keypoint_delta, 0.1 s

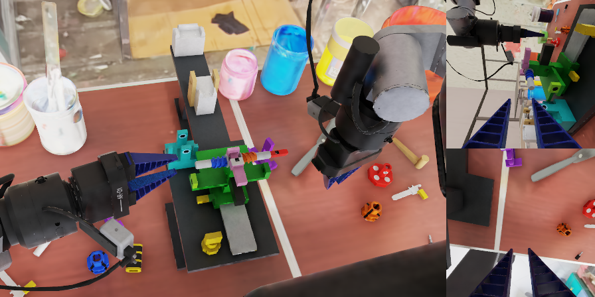R 295 680 385, 0 100 1, 88 0 48, 25. L 1 596 345, 91 6 42, 0 99 -14, 34. Camera 856, 11 83 54, 99 -14 0

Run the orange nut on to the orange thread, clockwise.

R556537508498499494503500502 L496525526516494456511487468
